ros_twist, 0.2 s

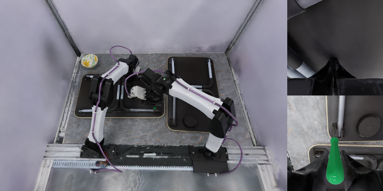R 228 -2 178, 2 35 -94, 100 3 3, 21. L 415 155 23, 9 -3 -100, -35 -94 -1, 0. Camera -134 17 944, 47 4 -88, 2 -100 -3

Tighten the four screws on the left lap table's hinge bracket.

right_twist: {linear: {x: 0.002, y: 0.002, z: -0.036}, angular: {x: -0.06, y: 0.07, z: -0.03}}
right_gripper: {position: 0.000}
left_twist: {linear: {x: 0.000, y: 0.000, z: -0.004}, angular: {x: 0.00, y: 0.00, z: 0.00}}
left_gripper: {position: 0.000}
